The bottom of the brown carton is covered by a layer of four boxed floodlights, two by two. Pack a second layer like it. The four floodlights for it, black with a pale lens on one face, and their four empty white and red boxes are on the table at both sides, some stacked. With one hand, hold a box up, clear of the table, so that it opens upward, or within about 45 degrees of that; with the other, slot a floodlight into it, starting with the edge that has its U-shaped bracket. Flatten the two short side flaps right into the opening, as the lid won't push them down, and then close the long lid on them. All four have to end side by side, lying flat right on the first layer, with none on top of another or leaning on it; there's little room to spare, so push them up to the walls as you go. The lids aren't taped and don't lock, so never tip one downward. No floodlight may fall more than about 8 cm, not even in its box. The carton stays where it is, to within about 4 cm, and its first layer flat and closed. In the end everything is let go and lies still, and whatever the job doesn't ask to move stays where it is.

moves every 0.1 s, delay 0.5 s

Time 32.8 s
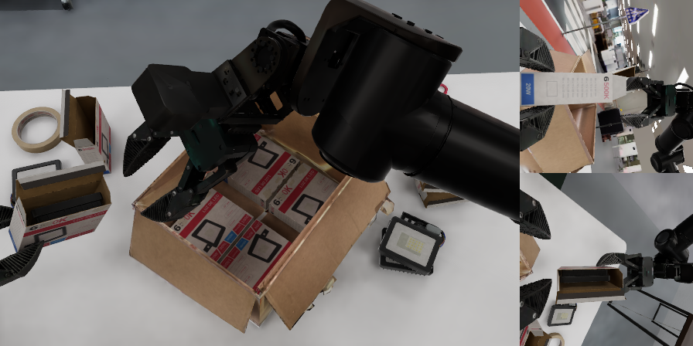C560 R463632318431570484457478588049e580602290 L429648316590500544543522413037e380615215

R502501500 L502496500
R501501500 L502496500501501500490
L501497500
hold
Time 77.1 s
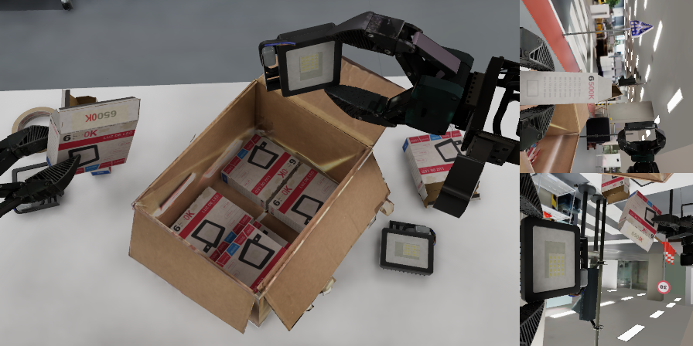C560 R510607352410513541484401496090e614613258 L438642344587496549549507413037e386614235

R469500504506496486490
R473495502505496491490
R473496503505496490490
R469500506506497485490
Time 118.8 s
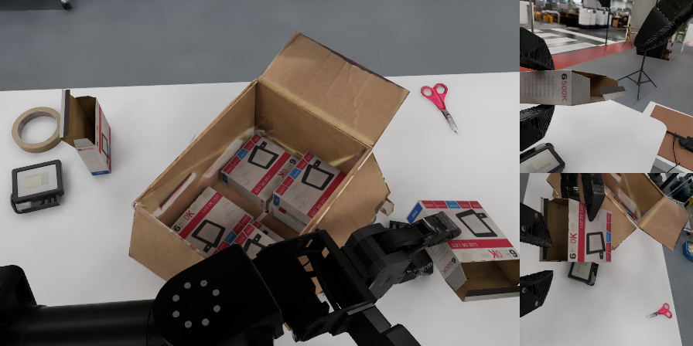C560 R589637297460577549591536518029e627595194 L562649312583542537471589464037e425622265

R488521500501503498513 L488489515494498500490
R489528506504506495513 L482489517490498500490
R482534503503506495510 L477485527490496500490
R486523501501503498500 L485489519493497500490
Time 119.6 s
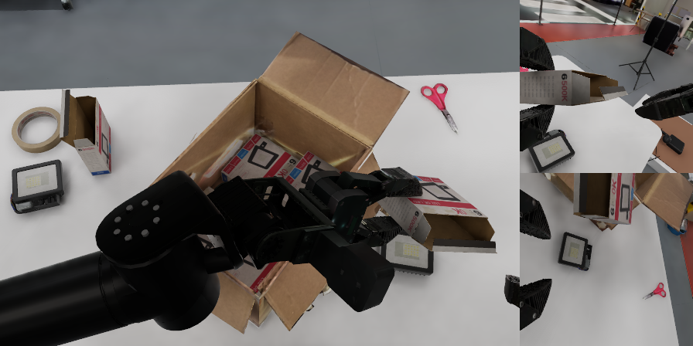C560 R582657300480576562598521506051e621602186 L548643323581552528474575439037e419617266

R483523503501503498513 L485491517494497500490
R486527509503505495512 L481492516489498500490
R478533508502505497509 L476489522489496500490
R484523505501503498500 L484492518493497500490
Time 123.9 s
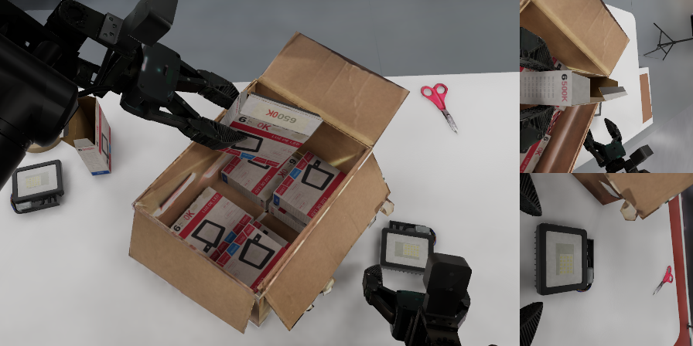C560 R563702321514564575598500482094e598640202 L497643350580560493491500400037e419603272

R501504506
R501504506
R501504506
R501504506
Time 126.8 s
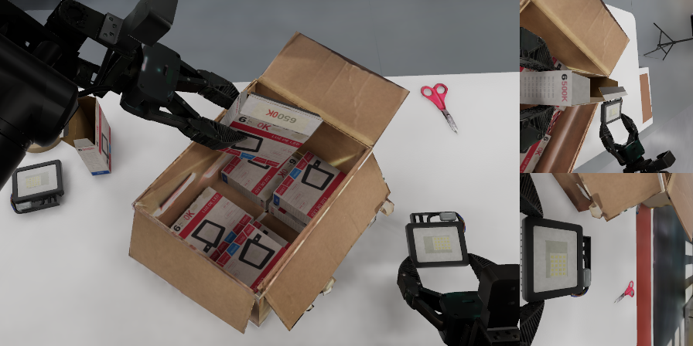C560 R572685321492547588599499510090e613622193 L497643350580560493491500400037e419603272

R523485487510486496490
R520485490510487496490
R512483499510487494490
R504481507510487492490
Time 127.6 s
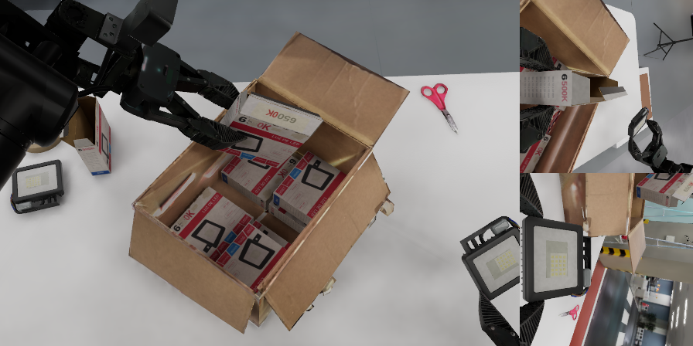C560 R586670311453522586584481551090e619609187 L497643350580560493491500400037e419603272

R481483522508493492490
R480482523508493493490
R480483524507492493490
R481483524507492492490
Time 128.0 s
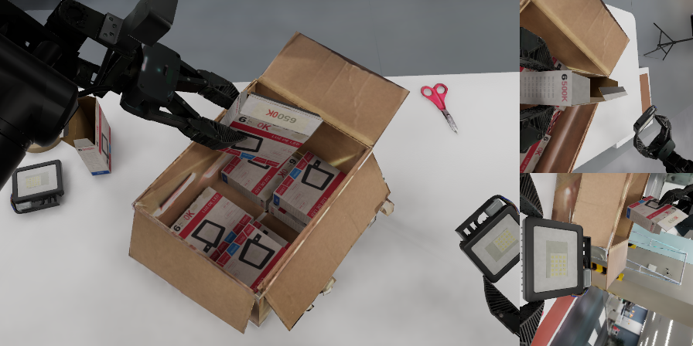C560 R581661318441516579571462560090e621611195 L497643350580560493491500400037e419603272

R481484524507493492490
R480483524508493492490
R480483523508493492490
R481483524507493492490
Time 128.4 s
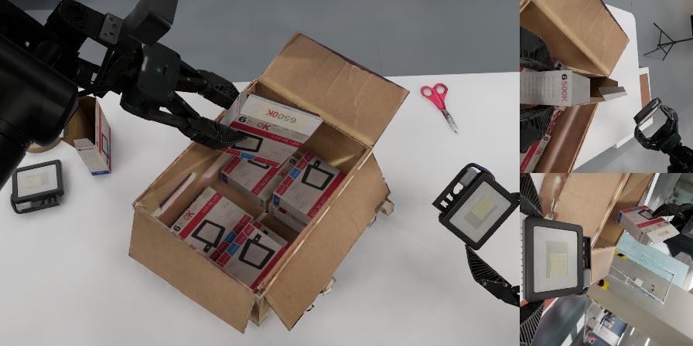C560 R573654328434514574559448562090e623613204 L497643350580560493491500400037e419603272

R480483524507492492490
R481484524508492492490
R481484524508493492490
R480483524507493492490
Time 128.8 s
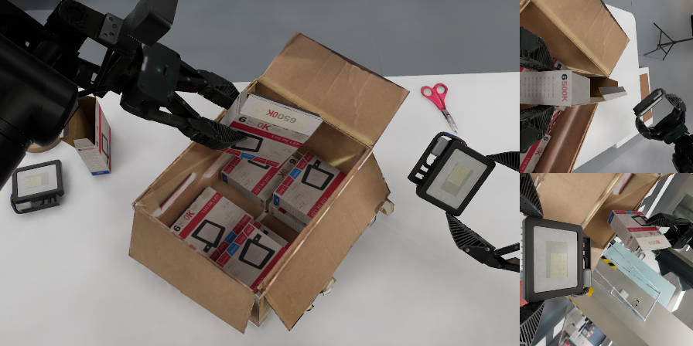C560 R564647337428514568545434561090e625612216 L497643350580560493491500400037e419603272

R480483523507493492490
R481483524508493492490
R480482525508493492490
R480481525508493493490
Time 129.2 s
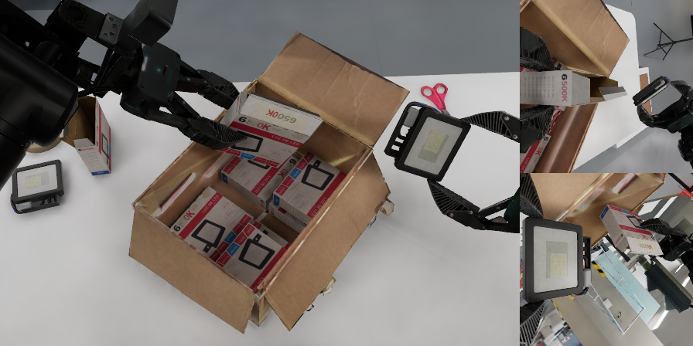C560 R556641346423516562530424557090e625612228 L497643350580560493491500400037e419603272

R479480524508493494490
R478481525507493494490
R476480524507493494490
R485486516505496497490
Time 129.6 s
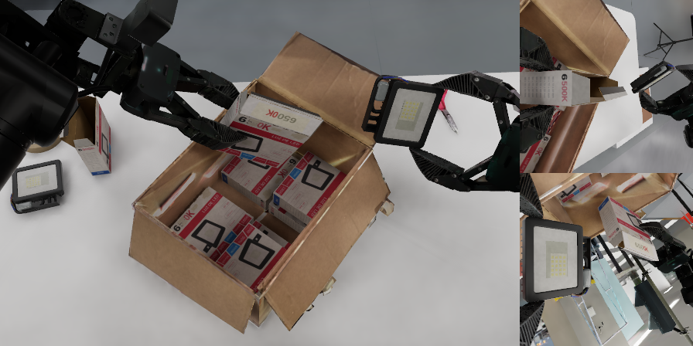C560 R548634356419520555514415551090e622614241 L497643350580560493491500400037e419603272

R482485515506496494490
R475484518507494488490
R476479511508495486490
R485485501507499484490
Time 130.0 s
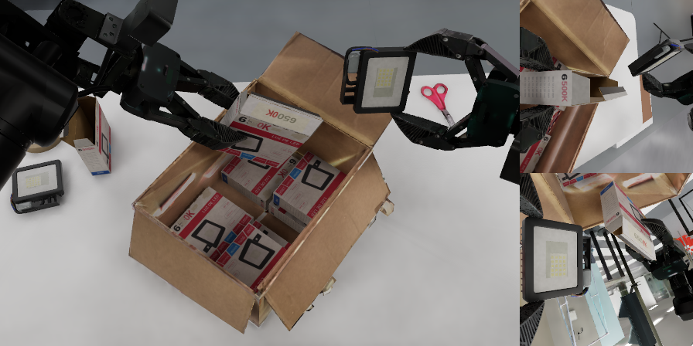C560 R539627365416523548499409542090e615617254 L497643350580560493491500400037e419603272

R490490493507500482490
R491490491507500482490
R491491492507500482490
R491491491507500482490
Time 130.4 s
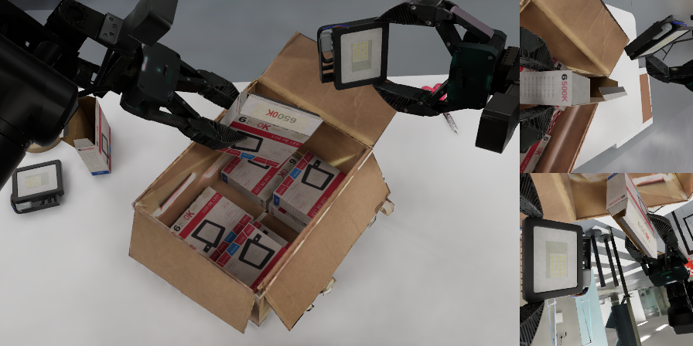C560 R531622370417531546483407533090e610615263 L497643350580560493491500400037e419603272

R491491491506500482490
R491491491506500482490
R491491492507500482490
R490491492507500482490
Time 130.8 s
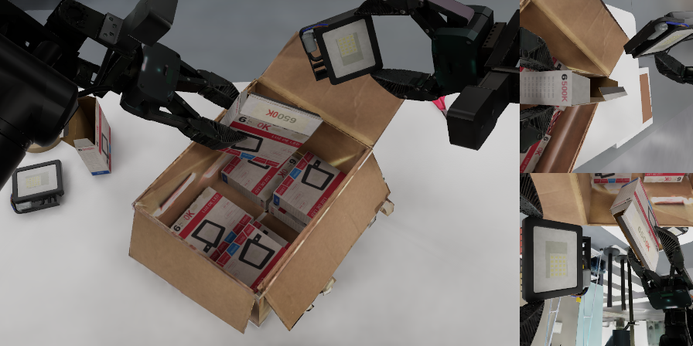C560 R528619368428548551458412524090e611611264 L497643350580560493491500400037e419603272

R489490492506500482490
R488490492506499482490
R487491491506499485490
R486493491505499488490
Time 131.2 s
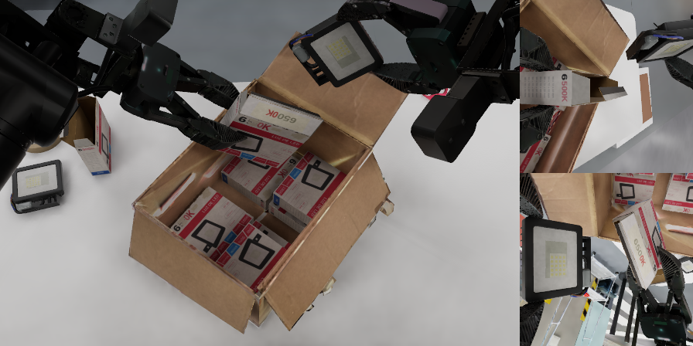C560 R526616365444560557436425517090e611608267 L497643350580560493491500400037e419603272

R488494492503499491490
R491495495502500493490
R492496496502500495490
R491497495502499496490
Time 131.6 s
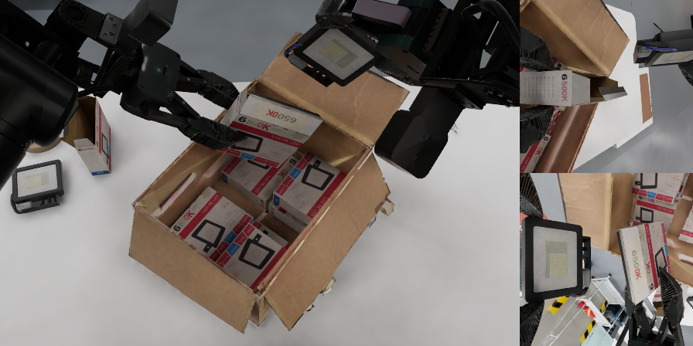C560 R524612362462567564419443511090e608605271 L497643350580560493491500400037e419603272

R492497495502499496490
R492497495502500496490
R494498497501500497490
R495499498
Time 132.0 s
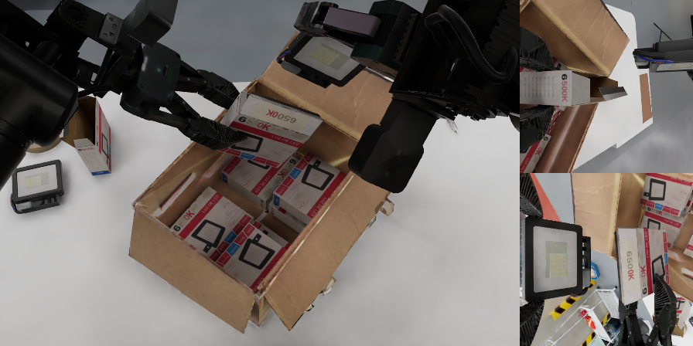C560 R521611359470568566413452509090e604605275 L497643350580560493491500400037e419603272

R498500500
R498501500
R498501500
R498501500
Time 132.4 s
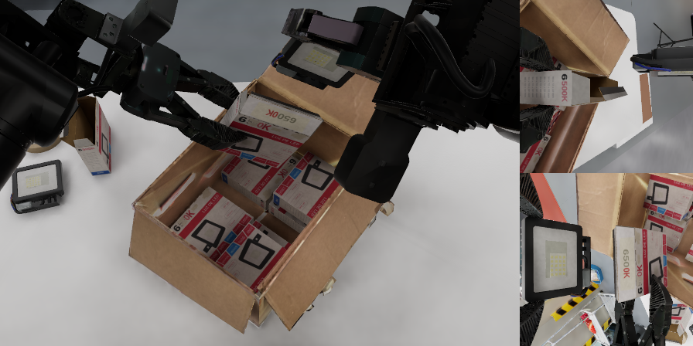C560 R519609357473568568410457508090e603604277 L497643350580560493491500400037e419603272

hold
hold
hold
R495507499
R490514498501501500490
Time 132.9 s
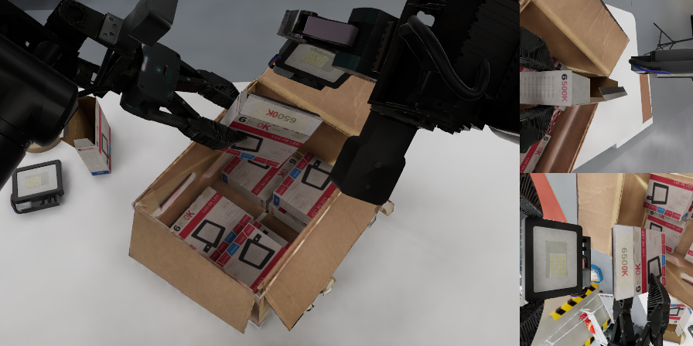C560 R519609357473568568410457508090e602605277 L497643350580560493491500400037e419603272

R486524497
R485529498
R490520489
R494509479
R496502477
R499501478e509498494
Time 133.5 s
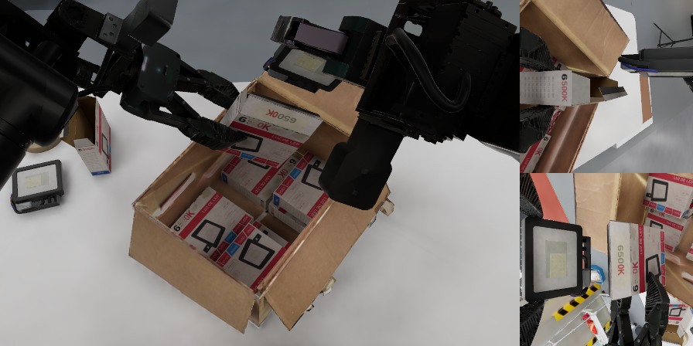C560 R516614357474567569410457508090e601607277 L497643350580560493491500400037e419603272

R500502496e506494498
R502504513
R500510513
R494515505
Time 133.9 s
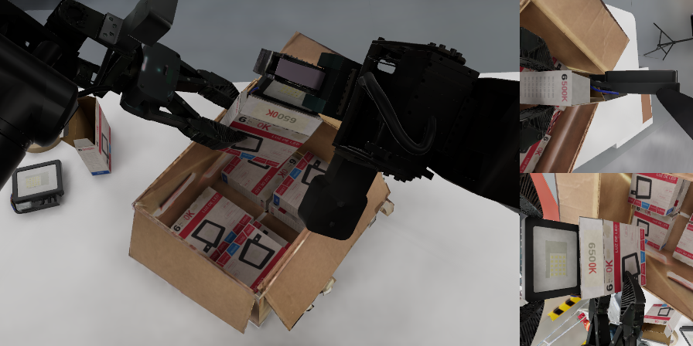C560 R512619351474568569410457508090e600611276 L497643350580560493491500400037e419603272

R491519500
R493517500
R495514499
R497508499
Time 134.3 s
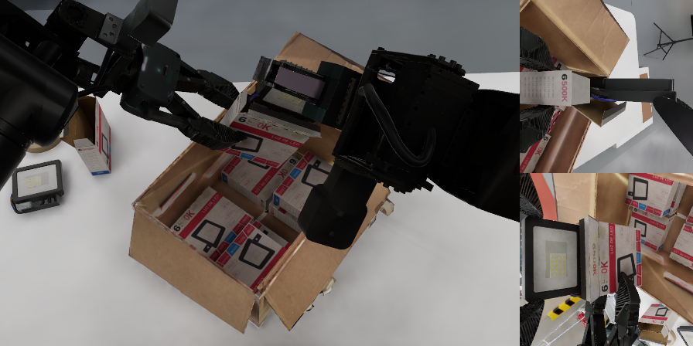C560 R512620353474567569410457508090e601610275 L497643350580560493491500400037e419603272

R498507499
R498507500
R497509500
R497509500
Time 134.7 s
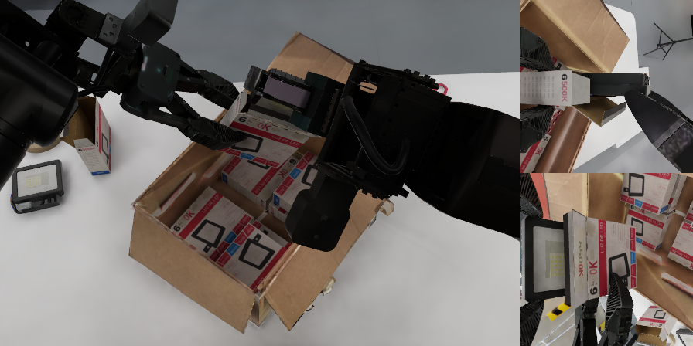C560 R509626353474567569410457508090e599613275 L497643350580560493491500400037e419603272

R497509499
R498507499
R499504499
hold
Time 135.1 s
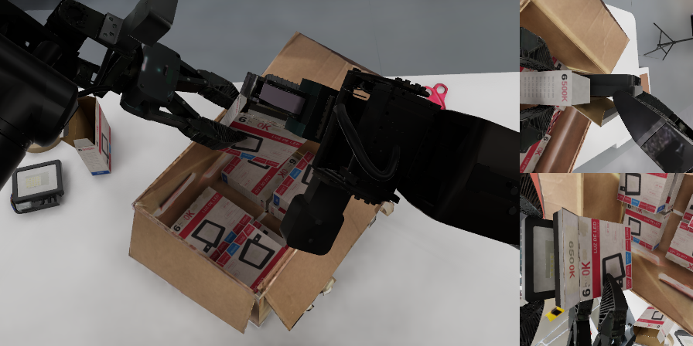C560 R508628353474568569410457508090e599614275 L497643350580560493491500400037e419603272

hold
hold
hold
hold
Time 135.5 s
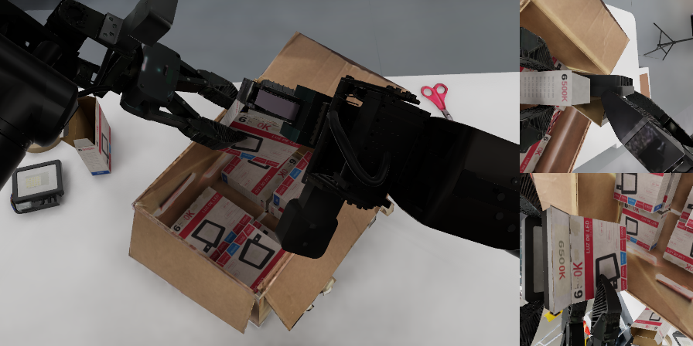C560 R508631353474568569410457508090e598615274 L497643350580560493491500400037e419603272

hold
R500500500500500500514
hold
R500499500
hold
R505489502
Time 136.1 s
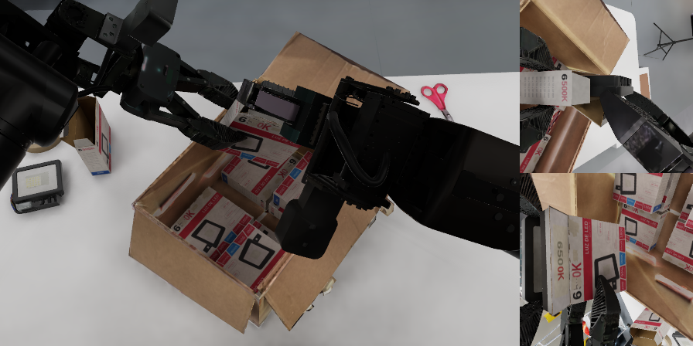C560 R508631353474568569410457508090e598615274 L497643350580560493491500400037e419603272

R511478505499500501500
R514477509496504504500 L499498500
R513484509492508507500 L499497501501499500490
R508490506489509510493 L497494502502498500490
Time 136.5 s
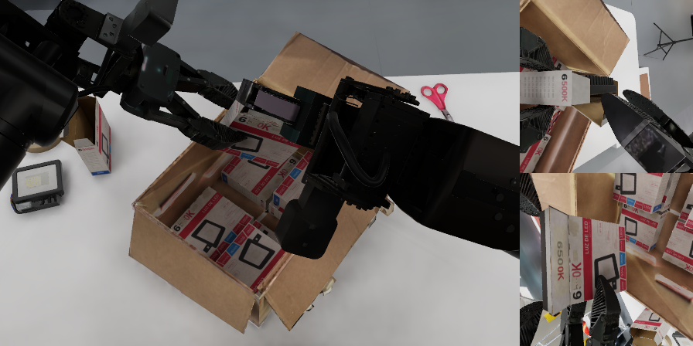C560 R508631353474568569410457508094e598614275 L497643350579560493491500400037e419603272

R506492505488509511493 L497493503
R506493505488509511490 L497494503502499499490
R506492506488510511493 L497493503503499499490
R506492506488510511492 L496493503503499499490
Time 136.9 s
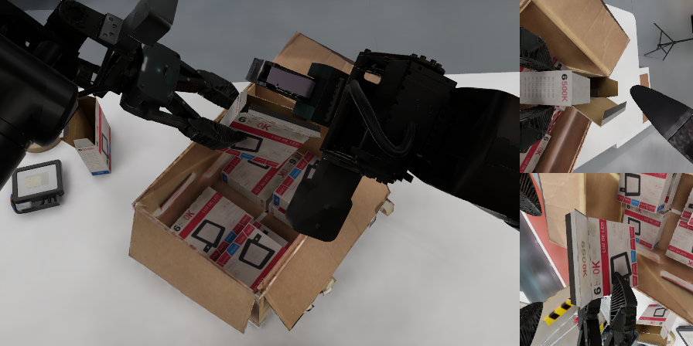C560 R511624354473572565413453516094e599612276 L496642350579561494492501400037e419603272

R505493505488509512494e500491505 L497495502502499500490
R505493505487509512492e502489505 L497495502502498500490
R509494506487510510494 L497494503
R507495505487510511492 L496494502502499500490
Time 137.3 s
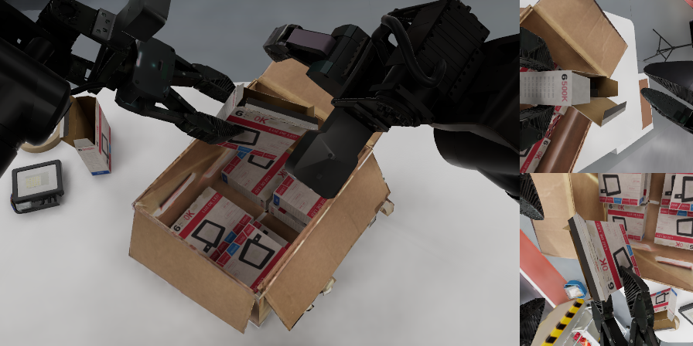C560 R514622356470579554425446537084e596611278 L495639352580560498494504400037e417603271

R504494505488509511494 L496494503502499500490
R504495506487509511492e500490505 L496492503503498499490
R503495507487509512494e502487505 L497493503503498499490
R507496508487509510492 L497494502
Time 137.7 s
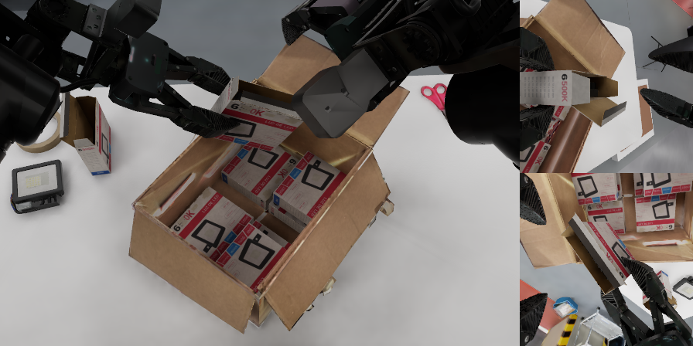C560 R516620358463583542441444558076e595609280 L494637353580560501496507400037e414603270

R506498508487509510495 L497495502502499500490
R503496508487509512493 L496494503503498500490
R502496507486508512494e499491504 L496493503503498500490
R503496507487508511492e501488504 L497494502
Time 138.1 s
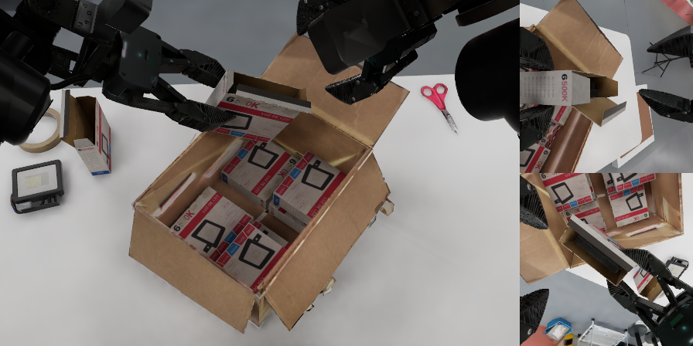C560 R516618360454583531459449575068e593608282 L492634354580559506499511401037e413602270

R506497508488509510494 L497495503502499500490
R504499505492506506500 L497496502
R502497504492505506493 L497496502502499500490
R501496505490506509494e500491503 L497495503502498500490
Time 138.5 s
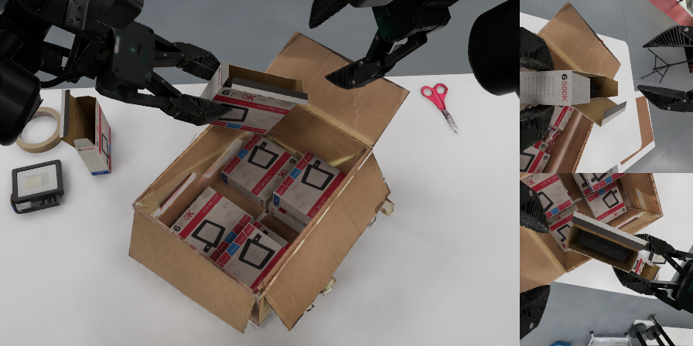C560 R517618362443580520476461589060e591606284 L491632355580559509501515401037e411602269

R502497504493504506500e504491501 L497497502
R505499503496503502500 L498498501
R502499502496503503500 L498499501
R502499502498502502500 L498499501
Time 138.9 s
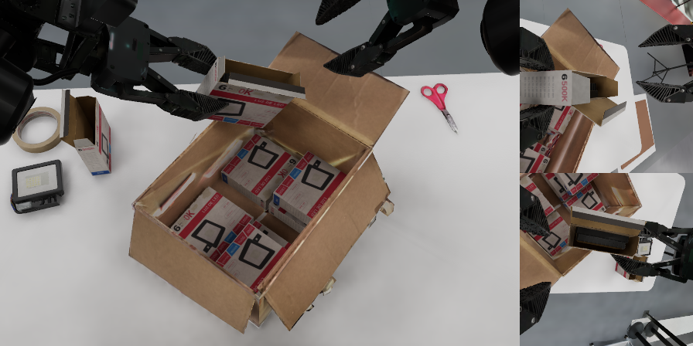C560 R519617364437577514489473596054e591603285 L490630356580559512502517401037e410602268

hold
Re505494499
Re505494499
R503500500
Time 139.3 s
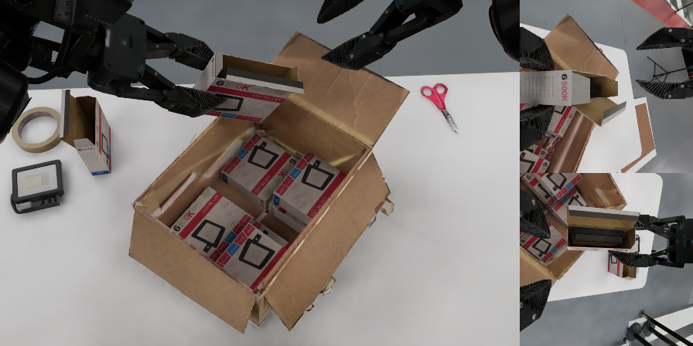C560 R519617366433573511496482598050e591601286 L489629357580559513504518402037e409602268

hold
hold
hold
hold
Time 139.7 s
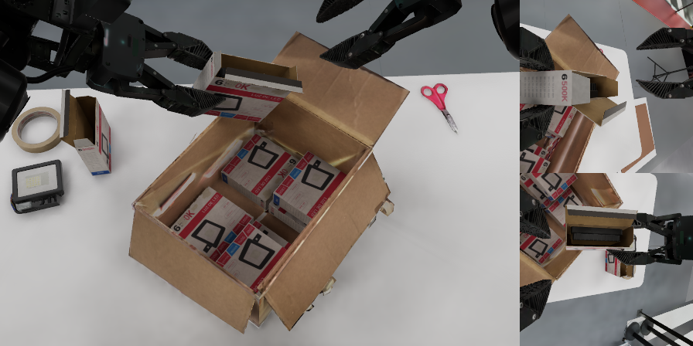C560 R519616366432573511496482598050e591601286 L489629357580559513504518402037e409602268

hold
hold
hold
hold
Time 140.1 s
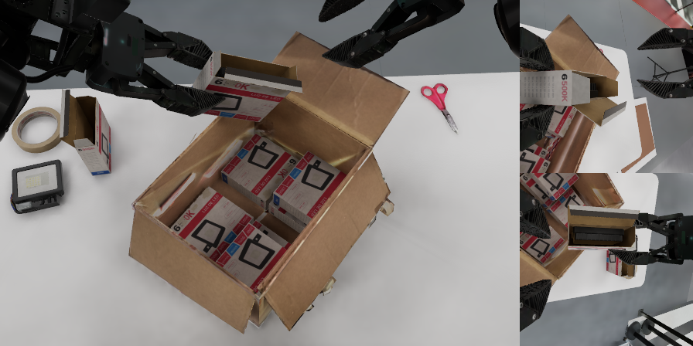C560 R519617366432573511496482598050e592600285 L489629357580559513503518402037e409601268

hold
R496506500
R492512501499500501500
R488523500
R487529500
R480516498
R474499497
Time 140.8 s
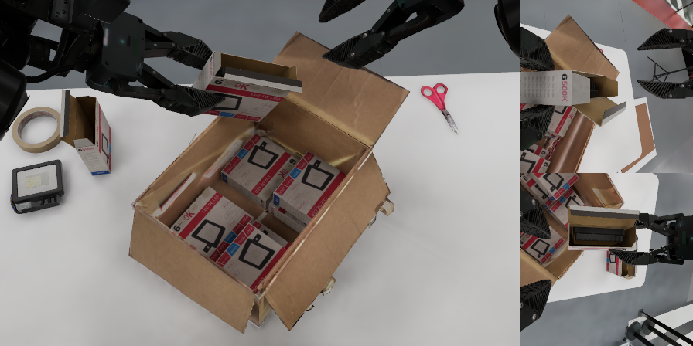C560 R519617366432573512497481598050e592601285 L489629357580559513503518402037e409601268

R470493497
R471496499
R480501499
R490504500
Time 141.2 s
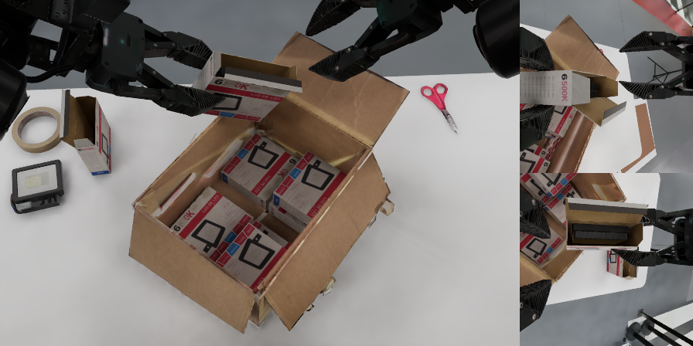C560 R514625366432572511497483598050e589603286 L489629357580559513503518402037e409601268

R498484499
R500464496
R486463497
R472477498
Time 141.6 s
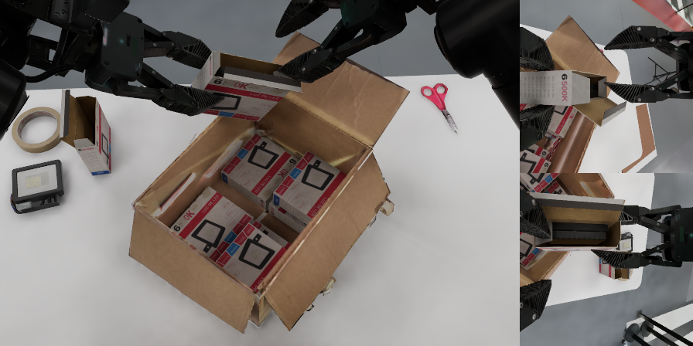C560 R504623365432572510496482598050e585603288 L489629357580559514504518402037e409601268

R476491496
R477490497
R472487498
R476489497
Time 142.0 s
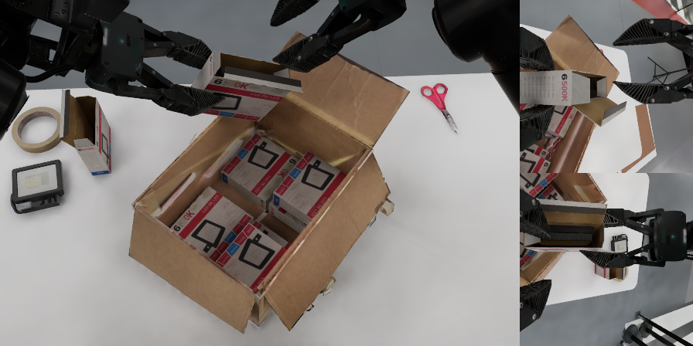C560 R503613365432572511498483598050e582599290 L489629357580559513504518402037e409601268

R477489498
R473487499
R476489497
R485508499
